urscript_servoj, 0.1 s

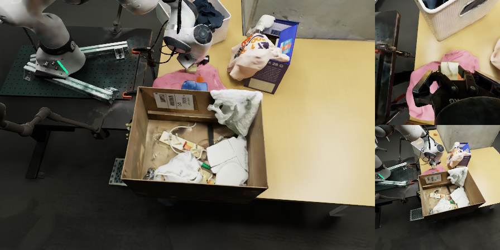R joints -25 44 27 -114 7 145 76, 556 88 101, -14 40 -91, 99 10 -11, 56. Camera 621 -731 1046, -5 46 -89, 99 10 0
servoj([-0.4377, 0.7650, 0.4643, -1.9895, 0.1302, 2.5223, 1.3218])
rq_move(93)

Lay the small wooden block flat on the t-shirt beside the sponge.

servoj([-0.3870, 0.8703, 0.4330, -1.8997, 0.1230, 2.5457, 1.3499])
rq_move(207)
